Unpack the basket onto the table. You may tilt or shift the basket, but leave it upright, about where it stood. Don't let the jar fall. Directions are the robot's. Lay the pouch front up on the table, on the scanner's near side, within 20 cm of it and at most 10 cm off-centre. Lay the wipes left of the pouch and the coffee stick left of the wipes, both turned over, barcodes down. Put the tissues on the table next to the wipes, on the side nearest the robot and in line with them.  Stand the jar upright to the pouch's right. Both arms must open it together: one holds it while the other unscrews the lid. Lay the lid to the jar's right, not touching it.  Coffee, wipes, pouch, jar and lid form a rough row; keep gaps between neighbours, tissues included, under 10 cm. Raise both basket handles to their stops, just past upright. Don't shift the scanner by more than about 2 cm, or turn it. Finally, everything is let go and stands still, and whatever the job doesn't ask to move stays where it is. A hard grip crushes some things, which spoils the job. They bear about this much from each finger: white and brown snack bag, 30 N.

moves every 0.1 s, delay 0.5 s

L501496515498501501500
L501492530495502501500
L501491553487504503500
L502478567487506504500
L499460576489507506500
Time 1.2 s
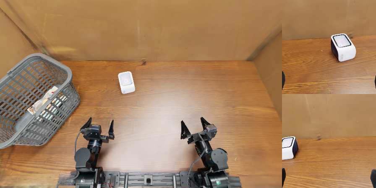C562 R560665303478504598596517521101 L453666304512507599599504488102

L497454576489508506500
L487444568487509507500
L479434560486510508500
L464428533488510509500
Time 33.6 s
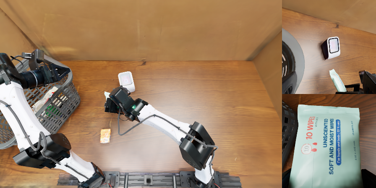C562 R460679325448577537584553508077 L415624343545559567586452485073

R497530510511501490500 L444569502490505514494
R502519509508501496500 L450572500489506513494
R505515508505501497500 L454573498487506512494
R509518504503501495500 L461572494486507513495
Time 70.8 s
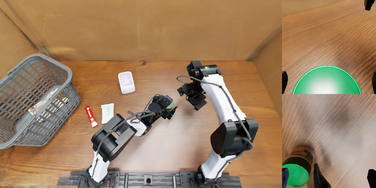C562 R559677330500600497554498416094 L542692338568526568571498430096

R494500500501504500500 L497510497
R496500501 L498509497
R496500501 L498509497500500503491
R496500501 L498509497500500503491
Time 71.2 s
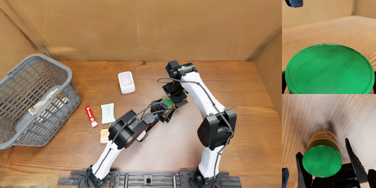C562 R543681335500600497541497409094 L541699337570507571572499430096

R496500501 L498508497500500502482
R497500501 L498507497499500502482
L498506498499500501482
L499504498499500501482
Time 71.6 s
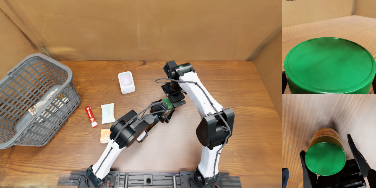C562 R541681335500600497537497407094 L541700337570507571572499430094

L499503499499500501482
L499503499499500501491
L499503499499500501491
L499503499499500501491
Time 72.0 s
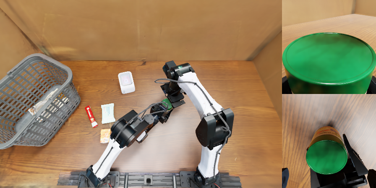C562 R540681335500600498537498407094 L540701336570507571571500430070

L499502499
L499502499
L499502499
L499502499
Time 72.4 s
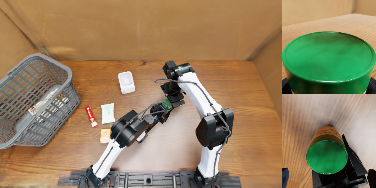C562 R540681335500600498537498407094 L540701336570507571571500430067

L499502499
L499502499
L499502499
L499502499
hold
R498503499
R497505499
R496511497
R496516495
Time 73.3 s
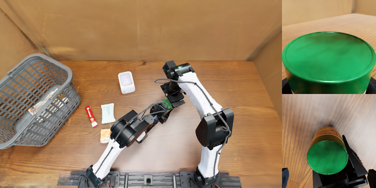C562 R540681335500600498537498407094 L540701336570507571571500430067

R499524492497501498500
R501528491496501498500
R503528490496501498500
R504527490496501498500
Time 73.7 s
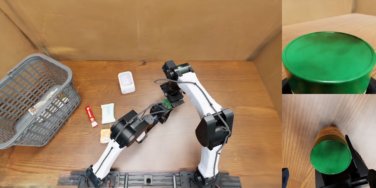C562 R539681336499600500537501407094 L540701336570508571571500430067

R504523490496501498500
R504519491496501499500
R503514491496501499500
R503511491496501499500
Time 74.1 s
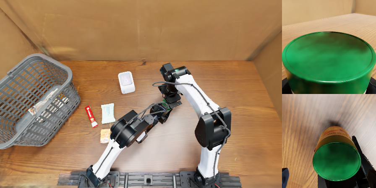C562 R538687337499600502538502407094 L540701336570508571571500430067

R503509491496501499500
R503509491496501499500
R503509491496501499500
R503509491496501499500
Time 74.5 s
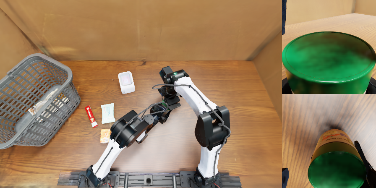C562 R538691337499600502538502407094 L540701336570508571571500430067

R503506494497501499500
R501503496
R501502498
R501501498
hold
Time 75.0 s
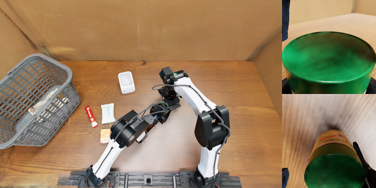C562 R538693336500600500537500407094 L540701336570508571571500430067

hold
hold
hold
R500500500500500500493
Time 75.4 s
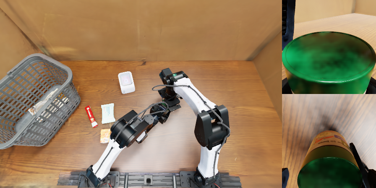C562 R538694335500600498537499407094 L540701336570508571571500430067

R500500500500500500493
R500500500500500500486
R500500500500500500486
R500500500500500500486
R499499502501500501486
R498499503501500501486
R499499501500500501486
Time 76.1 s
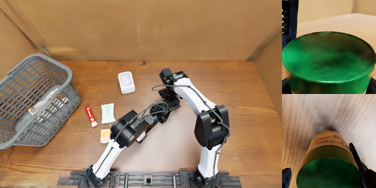C562 R539694335500600498537498407085 L540701336570508571571500430067

R499499501501500501493
R499499501501500501493
R499499501500494500493
R499499501500488500490
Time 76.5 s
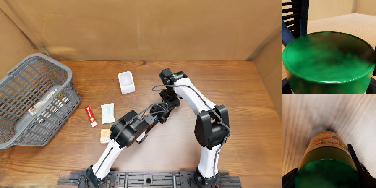C562 R539694334501600498537498407067 L540701336570508571572500430067

R499499501501477500490
R499499501500467501490
R499499501500459501490
R499499501500456500490
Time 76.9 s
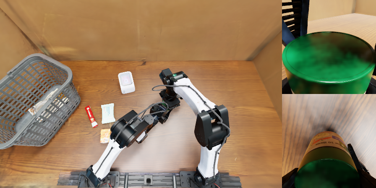C562 R539694334501600498537498407066 L540701336570508571572500430067

R500499500500454500490
R500499500501454500490
R500499500500457500490
R501499499500460500490
